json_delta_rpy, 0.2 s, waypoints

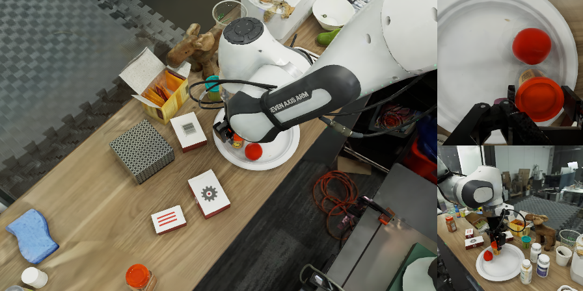R 553 -2 56, -3 -1 -100, 14 99 -1, 51. Camera 281 404 898, 30 -36 -88, -77 -64 0

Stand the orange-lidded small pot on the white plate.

{"arm": {"position": {"x": 1.5, "y": -2.1, "z": -3.8}, "rotation": {"roll": 0.6, "pitch": -1.3, "yaw": 0.4}, "grip": 0.12}}
